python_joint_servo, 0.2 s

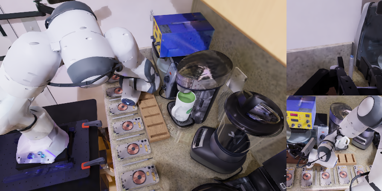R joints -22 44 40 -130 121 120 -5, 518 384 108, 41 91 1, 91 -41 0, 31. Camera 324 -455 749, 15 65 -75, 97 -23 0
arm.servo_j([-0.377, 0.774, 0.694, -2.260, 2.120, 2.101, -0.082])
arm.gripper.move(0.031)

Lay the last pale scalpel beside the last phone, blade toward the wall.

arm.servo_j([-0.370, 0.786, 0.693, -2.249, 2.127, 2.109, -0.087])
